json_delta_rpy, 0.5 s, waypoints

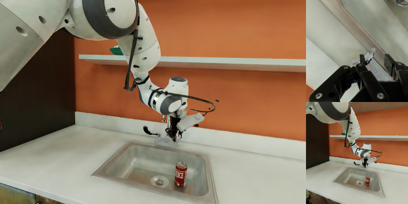R 693 -285 203, 41 -1 -91, -68 66 -31, 39. Camera -83 -357 516, 95 27 -16, 28 -96 5

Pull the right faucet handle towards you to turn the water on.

{"arm": {"position": {"x": -6.8, "y": 5.7, "z": 2.1}, "rotation": {"roll": 1.1, "pitch": 0.3, "yaw": -1.3}}}
